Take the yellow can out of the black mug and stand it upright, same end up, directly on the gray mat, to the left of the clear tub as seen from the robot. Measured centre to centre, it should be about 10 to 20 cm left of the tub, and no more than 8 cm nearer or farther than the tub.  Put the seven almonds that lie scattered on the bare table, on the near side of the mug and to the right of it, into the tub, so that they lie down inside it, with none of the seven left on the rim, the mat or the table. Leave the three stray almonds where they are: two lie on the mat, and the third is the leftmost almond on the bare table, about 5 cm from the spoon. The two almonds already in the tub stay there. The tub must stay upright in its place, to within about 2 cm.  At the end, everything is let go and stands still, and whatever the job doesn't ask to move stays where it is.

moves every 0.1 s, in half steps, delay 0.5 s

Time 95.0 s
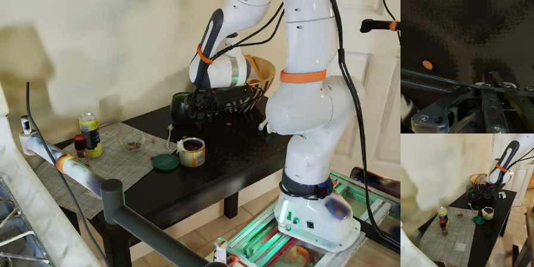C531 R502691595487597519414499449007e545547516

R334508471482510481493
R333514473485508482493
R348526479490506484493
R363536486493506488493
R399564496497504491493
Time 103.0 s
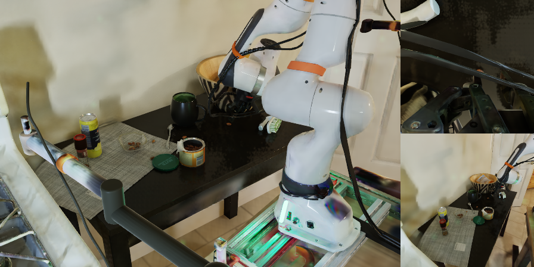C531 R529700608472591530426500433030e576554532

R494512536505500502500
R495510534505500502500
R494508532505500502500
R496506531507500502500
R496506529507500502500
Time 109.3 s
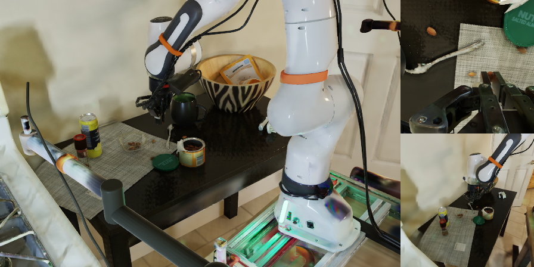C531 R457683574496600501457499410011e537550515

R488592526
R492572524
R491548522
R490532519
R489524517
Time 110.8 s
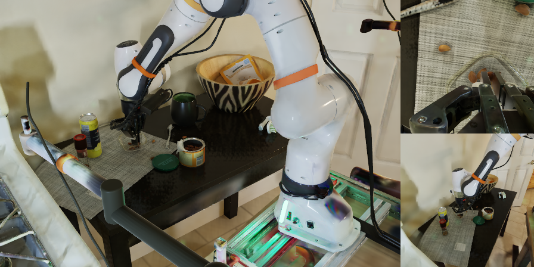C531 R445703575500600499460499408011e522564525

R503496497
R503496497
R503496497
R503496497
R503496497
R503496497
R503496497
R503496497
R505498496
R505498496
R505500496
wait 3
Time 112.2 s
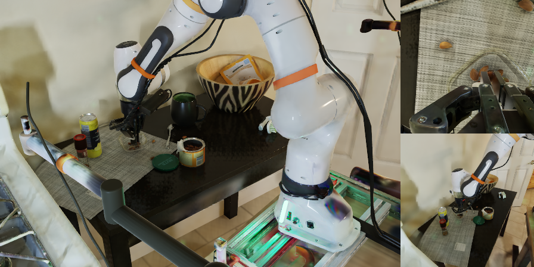C531 R444703576500600500460500408011e522565526

hold
hold
R498500501500500500514
R498500501500500500511
R499500503500500500511
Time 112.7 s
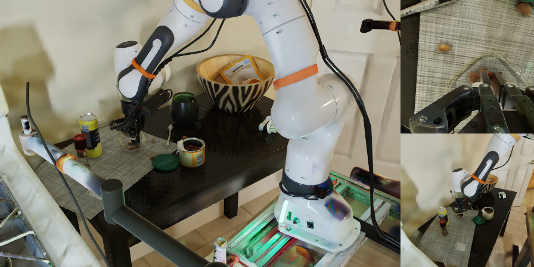C531 R445703575500600500460500408011e522564525

hold
hold
hold
hold
hold
hold
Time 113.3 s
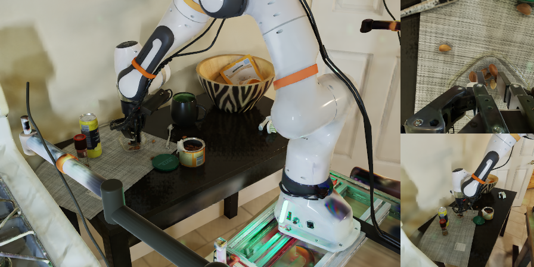C531 R445703575500600500460500408022e522564525

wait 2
R498482501
R498464501
R502418499500500500509
R505380496497500499509
R519356489497500497540
R530346478495500498537
R542368470494498500537
R551392465494498500528
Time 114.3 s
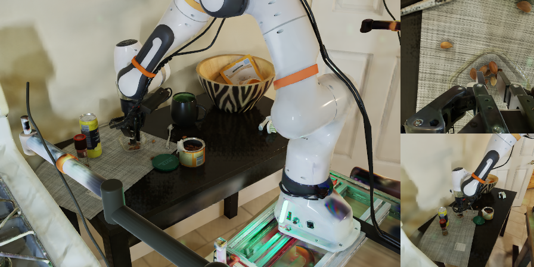C531 R444700576499600501460500408024e524562523

R549428465492496501520
R542454468492496501511
R528478473492496501500
R517494477492496501500
R510502480492496501500
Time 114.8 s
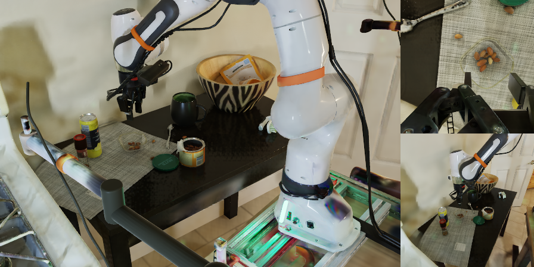C531 R447674577500600503458503409059e531552516

R506504481492496501500
R504502482492496501500
R505502483492496501500
R503500486494496502500
R504500492
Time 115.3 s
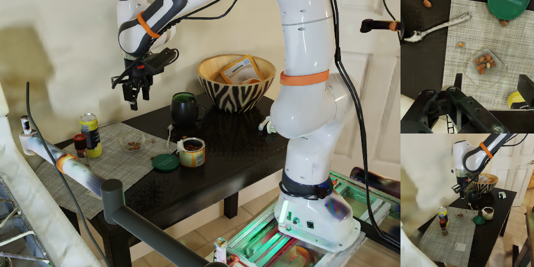C531 R452667575501600503458503409071e536547511

R502498495
hold
hold
hold
hold
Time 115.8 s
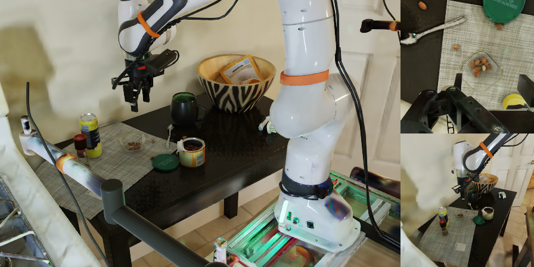C531 R452668573500600499460499409071e537547511

hold
hold
hold
hold
hold
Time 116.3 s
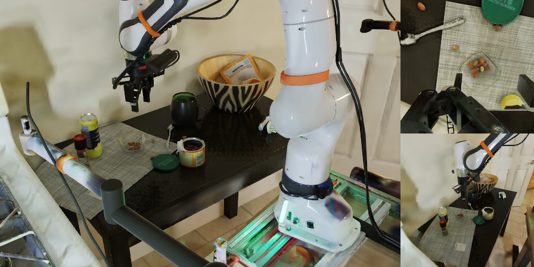C531 R452668573500600499460499408071e537547511

hold
hold
hold
hold
hold
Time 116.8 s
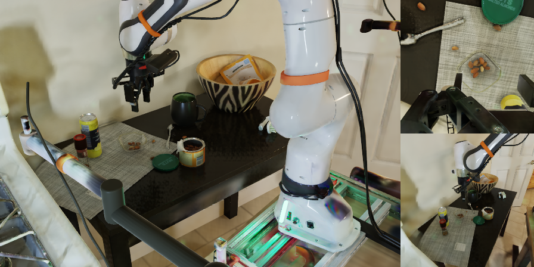C531 R452668573500600499460499408071e537547511

hold
hold
hold
hold
hold
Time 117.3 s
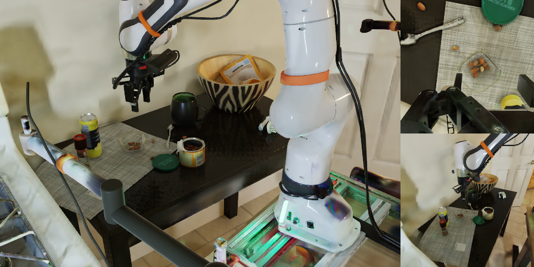C531 R452668573500600499460499408071e537547511

done
